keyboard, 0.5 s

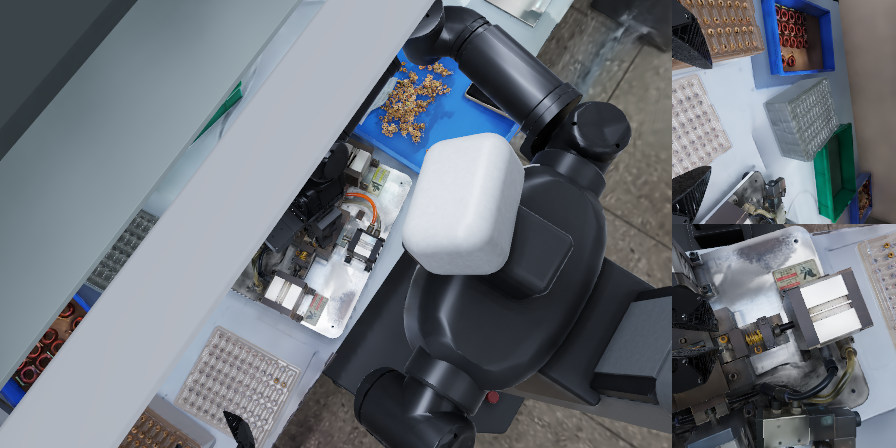R -45 1159 242, -7 98 -17, -70 7 71, 14. L -246 1039 -129, -46 58 67, 82 -1 57, 92. Camera 1288, 0 97 23, 100 0 0

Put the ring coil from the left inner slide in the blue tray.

R> d1 f9 s1 x1
